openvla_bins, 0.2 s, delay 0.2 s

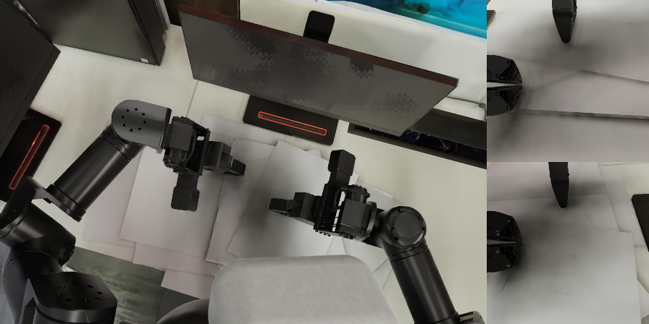R 66 105 1103, -55 3 84, 79 34 51, 0. L -8 25 1126, 46 28 84, -86 -7 50, 0. Camera 1129, 0 -21 -98

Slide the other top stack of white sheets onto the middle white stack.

126 127 128 128 128 128 0 128 128 128 128 128 128 0
